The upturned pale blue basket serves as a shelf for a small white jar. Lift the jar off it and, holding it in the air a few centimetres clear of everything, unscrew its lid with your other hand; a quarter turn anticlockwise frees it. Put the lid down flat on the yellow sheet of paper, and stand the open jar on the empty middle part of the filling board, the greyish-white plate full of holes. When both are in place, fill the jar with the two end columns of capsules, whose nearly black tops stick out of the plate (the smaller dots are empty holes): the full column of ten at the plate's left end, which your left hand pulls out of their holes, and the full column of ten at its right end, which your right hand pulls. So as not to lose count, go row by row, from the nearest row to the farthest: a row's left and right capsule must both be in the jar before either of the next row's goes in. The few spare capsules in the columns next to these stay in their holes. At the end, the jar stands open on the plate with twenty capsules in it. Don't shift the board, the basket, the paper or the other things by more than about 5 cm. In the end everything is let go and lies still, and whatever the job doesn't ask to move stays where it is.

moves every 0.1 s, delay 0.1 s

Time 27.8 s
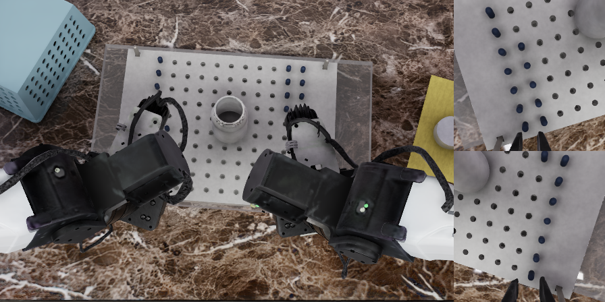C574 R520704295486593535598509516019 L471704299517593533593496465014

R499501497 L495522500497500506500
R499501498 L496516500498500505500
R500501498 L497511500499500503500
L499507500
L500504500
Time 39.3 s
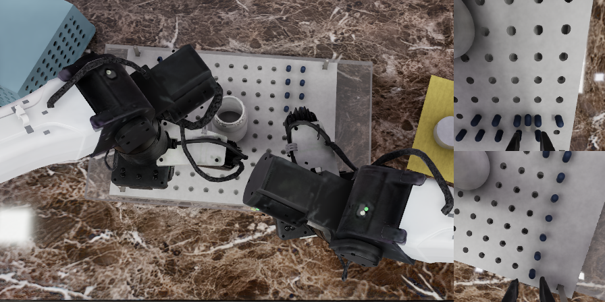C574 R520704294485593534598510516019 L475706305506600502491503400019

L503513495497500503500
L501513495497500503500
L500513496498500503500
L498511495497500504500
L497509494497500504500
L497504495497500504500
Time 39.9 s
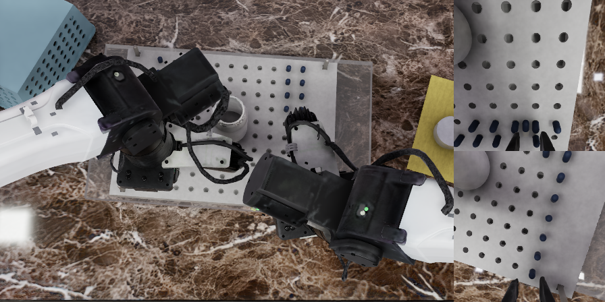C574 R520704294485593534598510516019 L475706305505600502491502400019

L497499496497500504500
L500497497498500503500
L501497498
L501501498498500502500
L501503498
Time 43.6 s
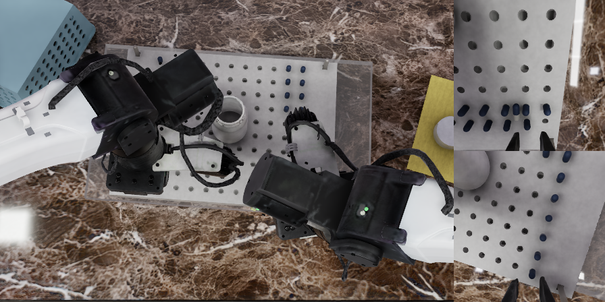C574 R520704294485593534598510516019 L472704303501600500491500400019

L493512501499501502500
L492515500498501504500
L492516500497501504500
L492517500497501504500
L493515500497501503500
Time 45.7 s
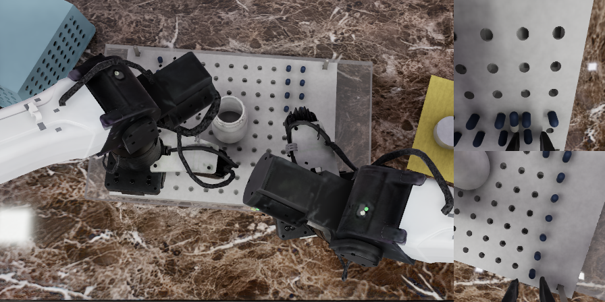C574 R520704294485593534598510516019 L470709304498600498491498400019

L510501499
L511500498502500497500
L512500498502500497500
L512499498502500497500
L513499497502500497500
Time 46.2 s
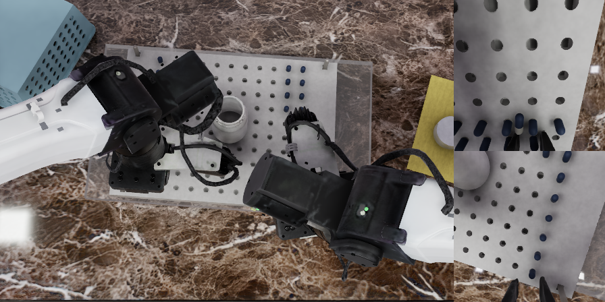C574 R520704294485593534598510516019 L472710305500600500491500400019

L512498496502500497500
L511498496502499497500
L509498496
L507498497
L505498496
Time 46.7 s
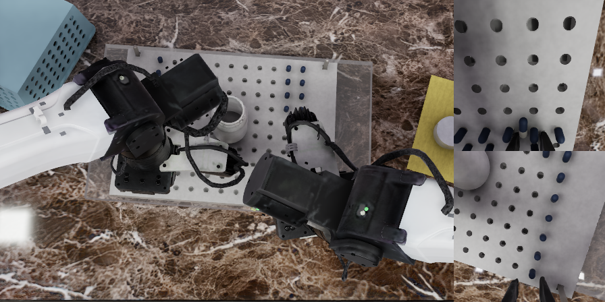C574 R520704294485593534598510516019 L474710305502600501491501400019

L504499496
L504499496
L504498496
L503498496
L502498496
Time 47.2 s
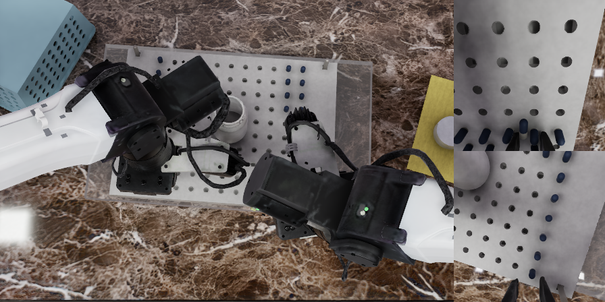C574 R520704294485593534598510516019 L474710305502600502491502400019

L503498496
L502497498
L501496500
L502491501501500497500
L503486502502500496500
L504482502503501495500
L504478502503501494500
L504477502503500496500
L503478503502500498500
L507482503501500501500
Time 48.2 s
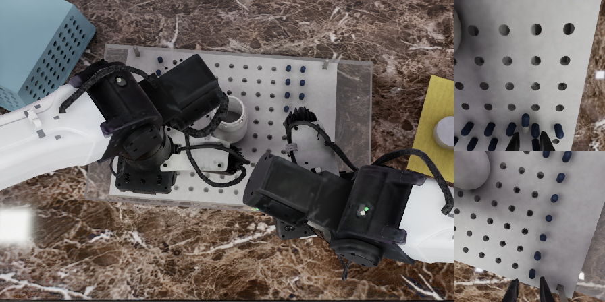C574 R520704294485593534598510516019 L474708305503600503491504400019

L511483505500499503500
L515490504499500504500
L514501500498500506500
L508505496498500506500
L504502496499500504500
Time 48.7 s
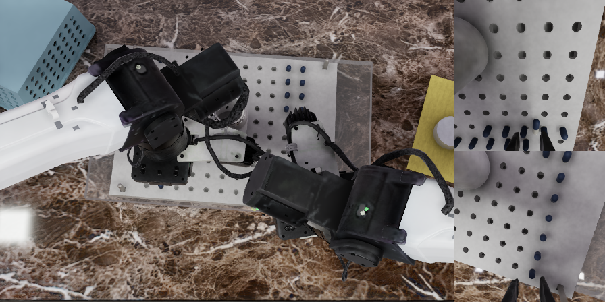C574 R520704294485593534598510516019 L480705306501600503491503400019

L502497498
L502494500
L502494501
L502494501
L502494501
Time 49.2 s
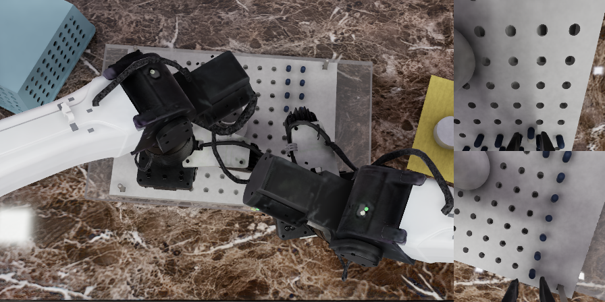C574 R520704294485593534598510516019 L480707306499600502491502400019

L502495500
L501497500
hold
hold
hold
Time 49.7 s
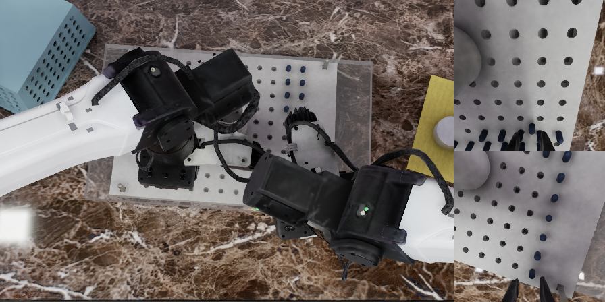C574 R520704294485593534598510516019 L480705306499600503491503400019

hold
L500504500499500501500
L499508499498500502500
L499511499498500503500
L498513498498500503500
L498509499498500503500
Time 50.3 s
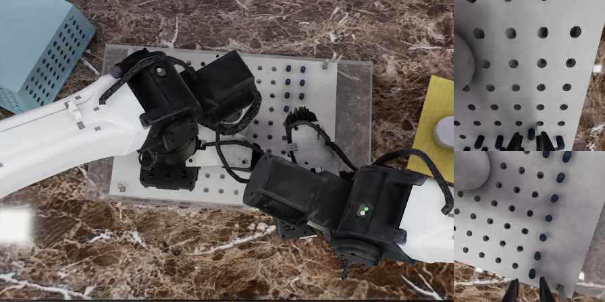C574 R520704294485593534598510516019 L480708305496600501491501400019

L499506499
L499503499
hold
hold
hold
L499500499500500500487
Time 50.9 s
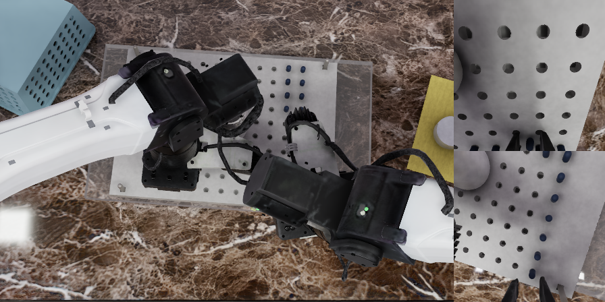C574 R520704294485593534598510516019 L480710305494600500491500400019

L500500500500500500487
L499500499500500500492
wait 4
L499500499
L499494497499501499500
L499489495498501497500
L499479497498501494500
L499469499499501492500
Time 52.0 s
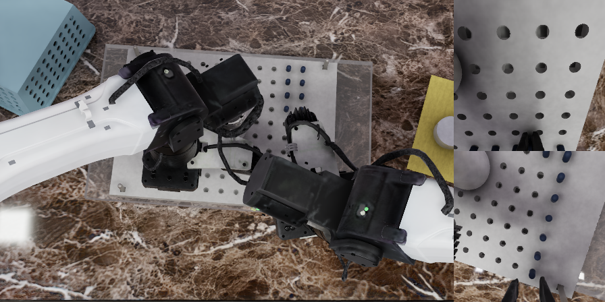C574 R520704294485593534598510516019 L480709305494600500491499400005

L499464501500495490500
L500465502501490489500
L500468504501479489500
L498470505501469489500
L500469506501461487500
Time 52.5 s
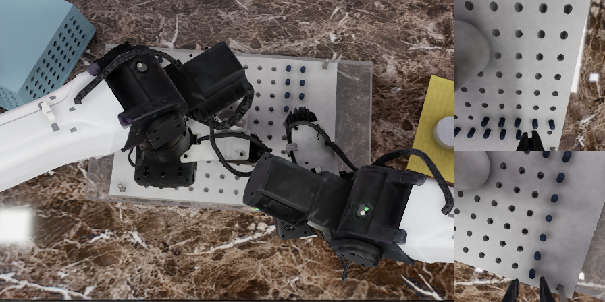C574 R520704294485593534598510516019 L480700305503600502500502400005

L503466507502456485500
L513463511500454480500
L521462514499454476500
L531466520496457472500
L538467525494460468500
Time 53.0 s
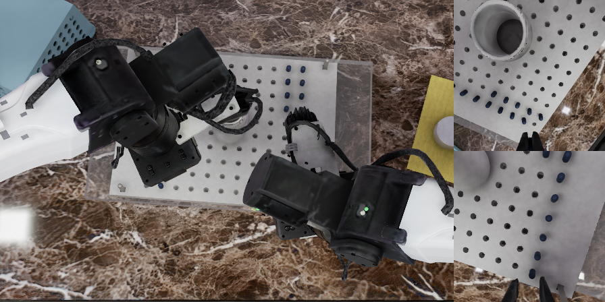C574 R520704294485593534598510516019 L482690306517598508551498414005

L542469531493463466500
L544468537493465464500
L541470537492467466500
L537473536492469468500
L529482530491474475500
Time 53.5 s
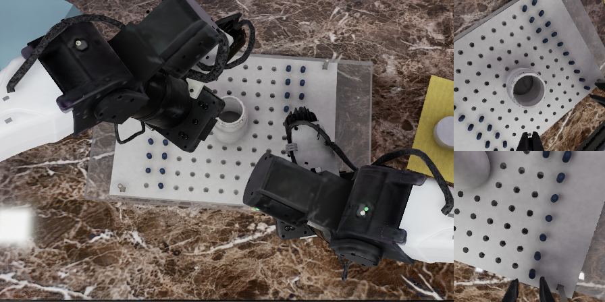C574 R520704294485593534598510516019 L494684315543590512577471444005

L522492524491478481500
L515500518493485487500
L510506514494490492500
L507507511497495495500
L506504510498497496500
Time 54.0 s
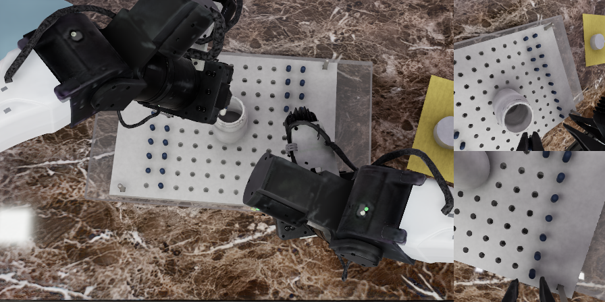C574 R520704294485593534598510516019 L498683319550585513582458461005

L506501510500498495500
L506500510501499495500
L505500509501499496500
L505499509501500496500
L504499508501500497500
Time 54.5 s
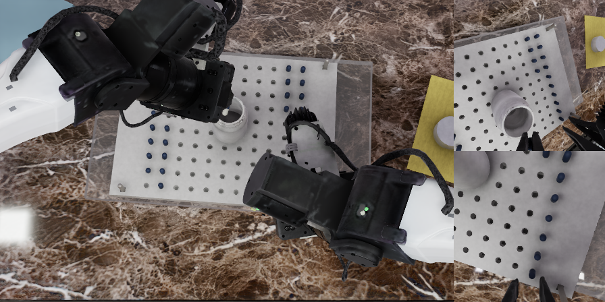C574 R520704294485593534598510516019 L499684320551585513582456463005

L503500506
L502499503
L502498501
hold
hold
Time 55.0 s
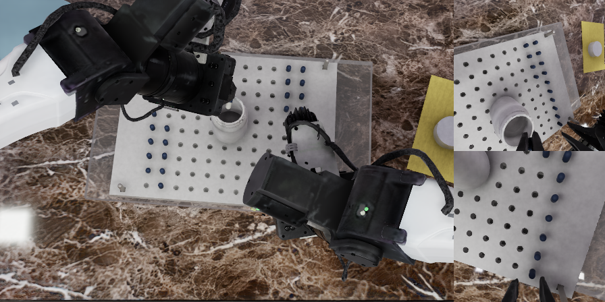C574 R520704294485593534598510516019 L499684321553584514581454464005

hold
R501506499499500497500 L500505500499500501500
R502513499498500495500 L500511500498500502500
R503518499498500493500 L501514499498500502500
R504523498497500492500 L501515499498500503500
R503518499498500493500 L500509499
R502511499498500496500 L500506499
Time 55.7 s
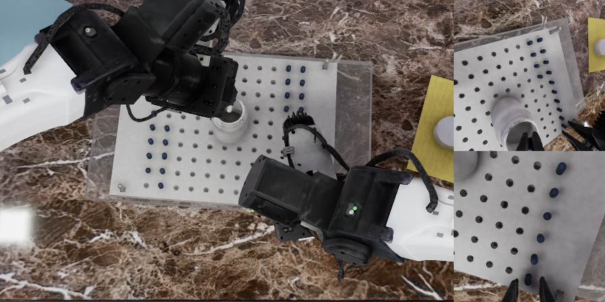C574 R521708293489594533599506516019 L500688322551585512582455464005

R501506500 L500502499499500501509
R501505500 L500501499500500500509
R500504500 L499495498501500499507
R500504499 L499488498502500498500
R500504499499500498487 L494483499504499498500
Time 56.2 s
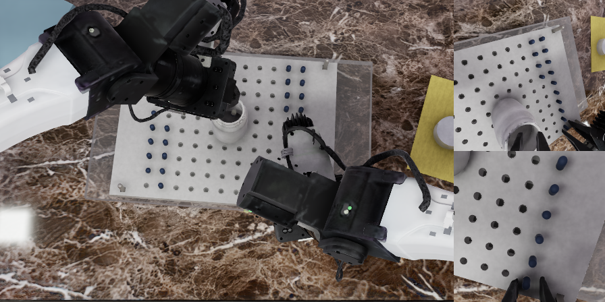C574 R521709293491594532599505516019 L500689322551585512582456465013

R501504499499500498487 L490477499507498498500
R500491500501500502493 L470486494511494504500
R499479500502500506500 L451495490515491509500
R491451500504498516500 L438500479518489514500
R484424501507497525500 L434499472520489516500
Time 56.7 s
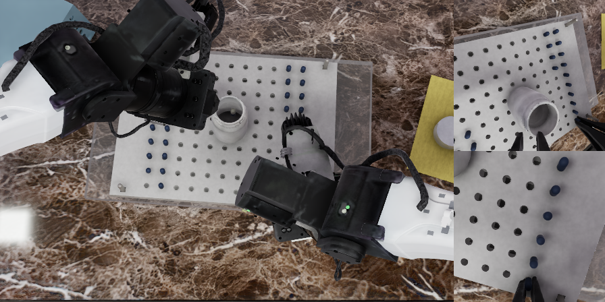C574 R521708294490594533599506516005 L487691318544588520587464466013

R474416504505494530500 L452497471519493514500
R468423506503490529500 L467497473516496511500
R460446514498486522500 L480512484510497511500
R457462522495483518500 L484529491504497514500
R457472534494483515500 L485533495502497514500
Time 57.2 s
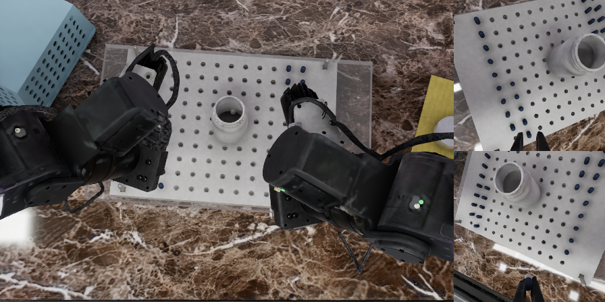C574 R511684297460586532591534523005 L475693307530589533592482464013

R458481541494482513500 L487533496501497514500
R465490541494484510500 L488525495501498511500
R471496538495486509500 L491515495502499508500
R481501528496489506500 L493509497502499506500
R488505520496492504500 L493508498502499505500
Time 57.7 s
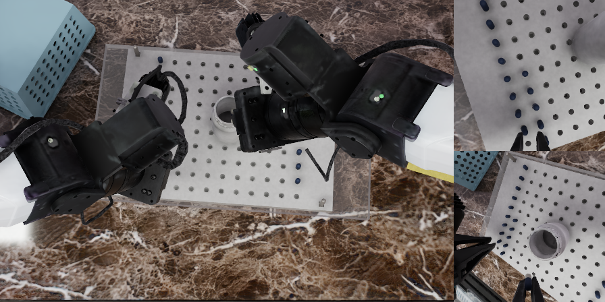C574 R500684314450584520585544529005 L473702305521592532593491464013

R493502511498494503500 L494508498501499505500
R496498506499496503500 L494507498501499504500
R497493503501497503500 L494505498502499504500
R496490502501497503500 L494504499502499504500
R497490503501497503500 L494503499502499504500
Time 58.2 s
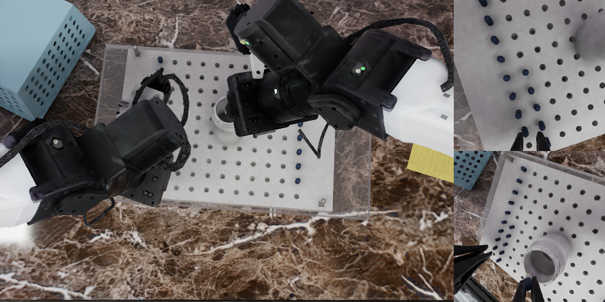C574 R499687317450585516585544530005 L473703305520593532593492464013

R497490503501498503500 L494503498502499504500
R497491503501498503500 L494503498501499503500
R498493503501498503500 L495503498
R498494502501499503500 L495502499
R498496502 L497500500
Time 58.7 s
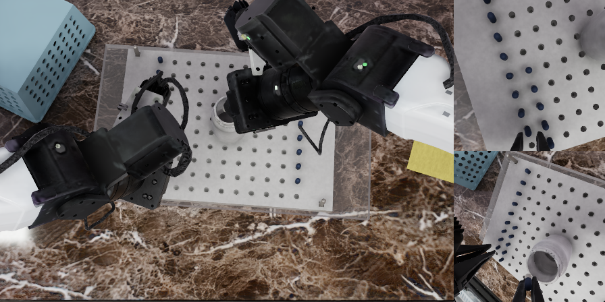C574 R499686317449584515583545532005 L472704305518593533593495465013

R498496501 L498500500
R498496501
R498497501
R499497501
R499497501
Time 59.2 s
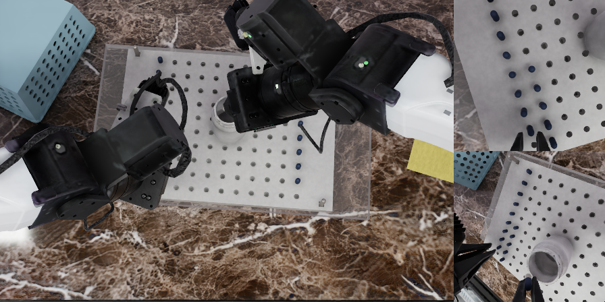C574 R498686317448584515583546532005 L471704305517593533594496465013

hold
hold
hold
hold
hold
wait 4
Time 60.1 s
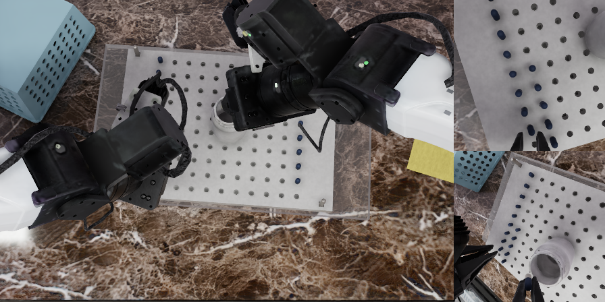C574 R498685318447583515582547532005 L471704305516593533594496465013

hold
R501502499
R501503499
R501503499
hold
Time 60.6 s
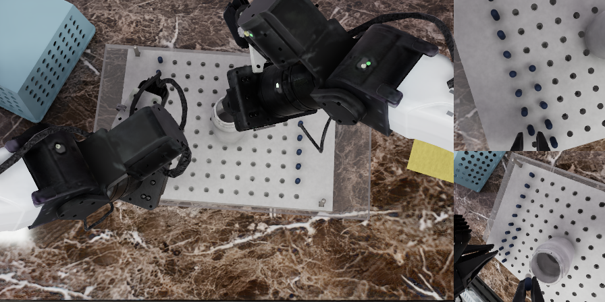C574 R498685317447583515582547532005 L471704305516593533594496465013

hold
hold
hold
L501499499
hold
L501500499
L501500500
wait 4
R500506501499499498500 L500506499500500502500
R500512501498499497500 L499513498498500504500
R501515502498500496500 L498518497498500505500
R501519503497500496500 L497522497497499507500
R501519503497500496500 L498516498498499505500
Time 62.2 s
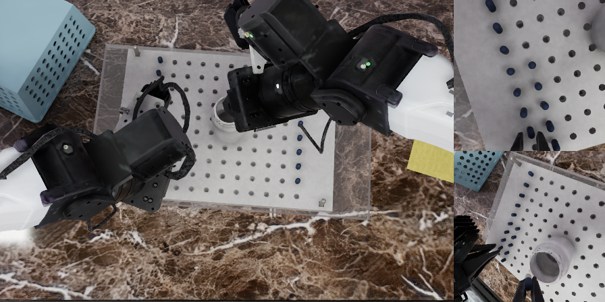C574 R498685317447583515582547532005 L471707304514594531594498465013

R501519503497500496500 L498510499499500503500
R501517503497500496513 L499504501
R501515503498500496513 L498504501
R502509503499500498510 L498504501
R502502503500500499500 L498505501
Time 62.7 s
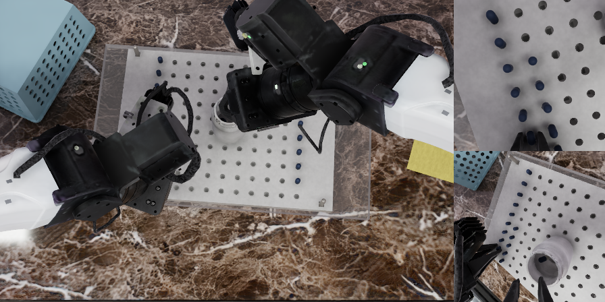C574 R498687317448584515583546532016 L471709303512595530594499465013

R506495503502501500500 L498504500500500502493
R510488504505503500500 L498504500500500501493
R528496499508509495500 L501491500502500497500
R544503495511515490500 L502479501503500493500
R553504482513519487500 L509452502507501485500
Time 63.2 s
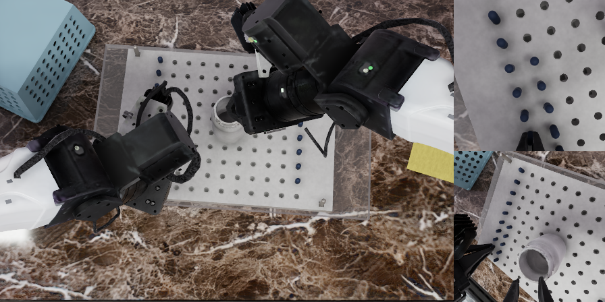C574 R503688317451585518585543530017 L470709304511595530594500465005

R552502472514521486500 L515425504510501476500
R534502466512516489500 L526416506508503472506
R520504465509511491500 L532422507505505472500
R512520478505509489500 L543444511497507477500
R512536486501507485500 L546463514492509481500
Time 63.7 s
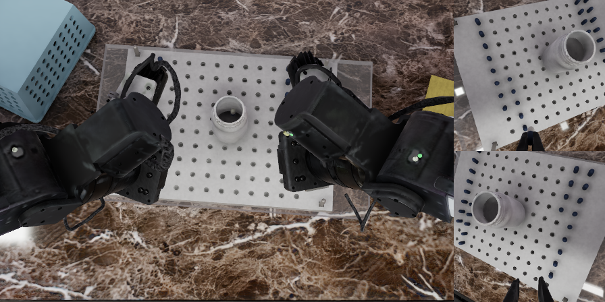C574 R517690303467588535594527521017 L479685305538585536589477462005

R513540492499506484500 L547476522488509484500
R514542493498505484500 L546485525486509486500
R513532492499504487500 L538494524487508489500
R511522492500503490500 L531499521488506491500
R508516494500502492500 L520504514490505494500
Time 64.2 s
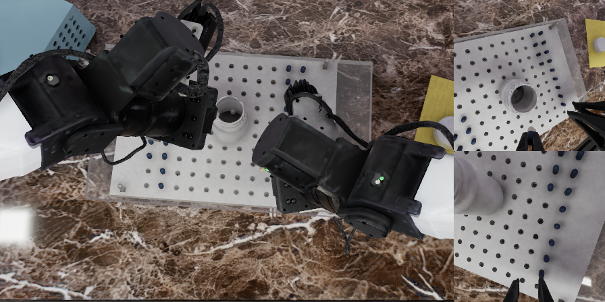C574 R519700300479592534597516517017 L496683316551583522583459463005

R508515496500502492500 L513507511492504497500
R508515496500501492500 L506503506495503498500
R508513496500501493500 L503498504497502498500
R508511496500501493500 L501493502499502497500
R508510497500501494500 L501490502500502497500
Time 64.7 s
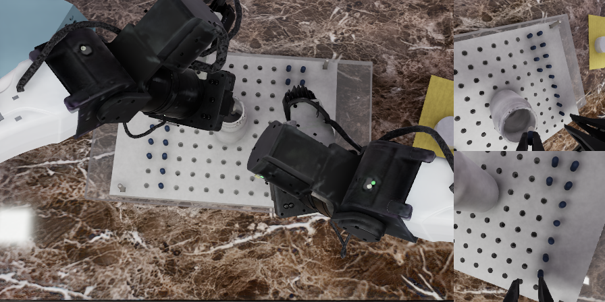C574 R519702300481592534598514517017 L499687318551585514583456465005

R508510497500501494500 L501490503500502497500
R508510497500501494500 L501490503501501497500
R508509497500501494500 L501490503
R506506497500501495500 L500491503
R505503499 L501492502
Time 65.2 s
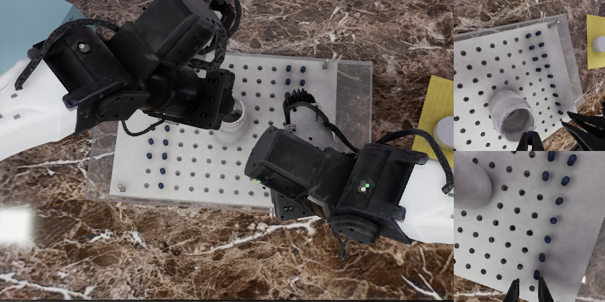C574 R520704299485593534598510516017 L499687318552584514582455465005

R502500500 L501493501
L501494500
L500495499
R499499501 L500496500
R498499501 L500496500
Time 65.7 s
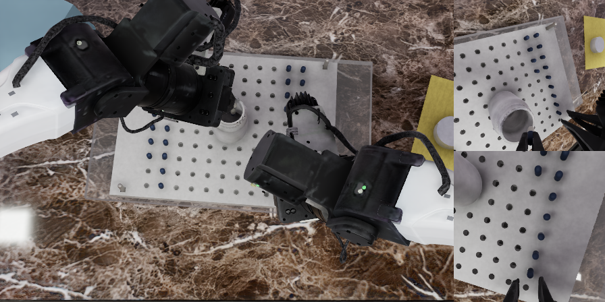C574 R521704299487593534598508515017 L499686319553584513581454464005

R498499501 L500496500
R498499501 L500496500
R498499501 L500496500
R498499501 L500497500
R498499501
R498499501
R498498501
R498498501
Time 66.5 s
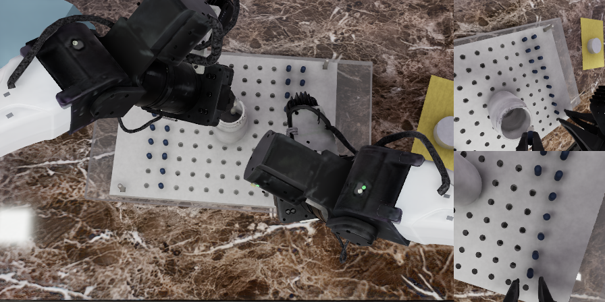C574 R521705299487593534598508515017 L499685319554583514581454464005

R498498501
R498498501
R498498501
R498499500
R498498500
R499505500499499500500 L500507500498500502500
R500511500498499498500 L500513500497500503500
R501516499497499496500 L500516500497500504500
R502519498497499495500 L500519500496500504500
R501513498498499497500 L500519500496500504500
R499507498 L500519500497500504500
R499504499 L500516500497500504514
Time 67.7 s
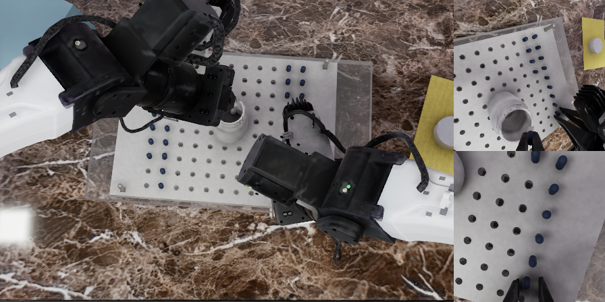C574 R522709298491594532599504515017 L499686319553583514581454464005

R500504499 L500515500497500503508
R500504499 L499508500498500502506
R500504498 L499502499499500501500
R500503498499499499488 L495495500502499501500
R501503498499499500488 L490488501504498500500
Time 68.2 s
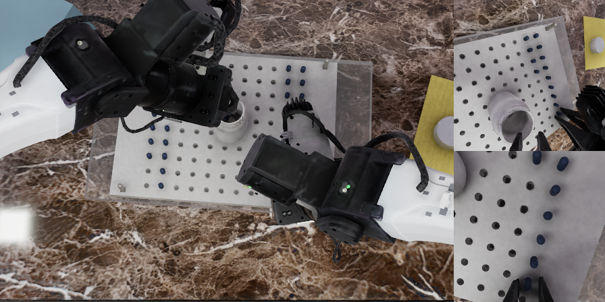C574 R521709299491594532599504515012 L499686319553584514581454464014

R500491499500499503493 L472496499509495506500
R499478499502499507500 L455505496512492512500
R492451499504498516500 L441510488516491517500
R485425500507497524500 L438510484518491519500
R475418502505493528506 L450510483517494517500
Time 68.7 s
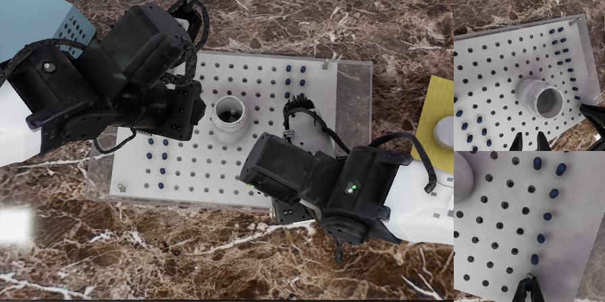C574 R520702299483592535598512516005 L484688316541587526589468466014

R470425504503490527500 L465509483514497514500
R463447510498486521500 L479522490508498514500
R460464516494483517500 L484538494503498516500
R460474525492483514500 L486542497500498516500
R460483530491482512500 L486544496498498516500
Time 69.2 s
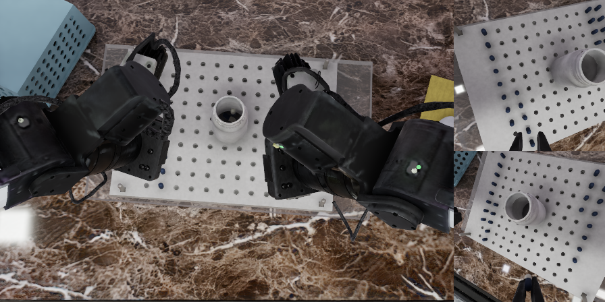C574 R508682305456584531589537526005 L476694311528589535592484465014

R468494530491484509500 L488534495498499513500
R475499527492486507500 L490524495500499510500
R485505518493489505500 L492518496500500507500
R491508513494492502500 L492518496500499507500
R496505505496494502500 L492517497499499507500
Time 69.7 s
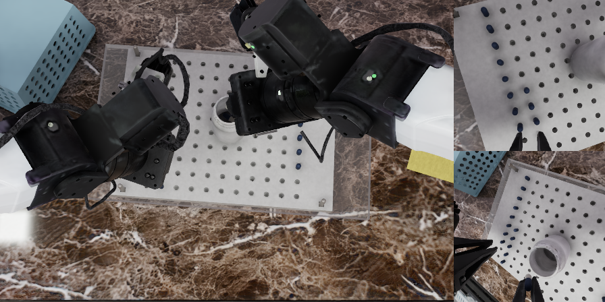C574 R499684317449584520584544530005 L474700310522591534593490465014

R497500502497496502500 L492516497499499507500
R499495499499496502500 L493514497499499506500
R499493499499497502500 L493512497500499505500
R499493500499497502500 L493511497500499505500
R500493500499498502500 L493511497500500505500
